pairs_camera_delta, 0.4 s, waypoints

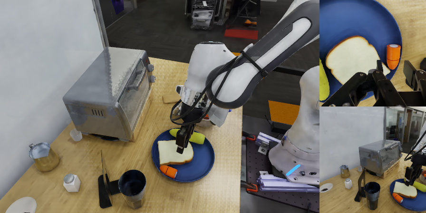R 78 138 648, -17 90 41, -45 30 -84, 38. Camera 653, 0 -74 -68

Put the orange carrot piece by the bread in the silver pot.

position x=-17 y=+43 z=-4 rotation rx=-2.4 ry=-1.2 rz=+0.5 grip=+1
